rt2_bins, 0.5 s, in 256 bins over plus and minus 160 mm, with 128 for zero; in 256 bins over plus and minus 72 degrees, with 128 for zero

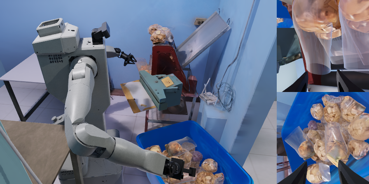R 508 -559 -57, 59 39 -71, -29 -72 -63, 46. L 400 631 38, 79 -50 -35, 58 80 15, 42. Camera 163 -1223 952, 12 82 -56, 99 -15 0

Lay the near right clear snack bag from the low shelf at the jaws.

0 128 128 128 128 128 128 123 164 94 101 128 130 112 154
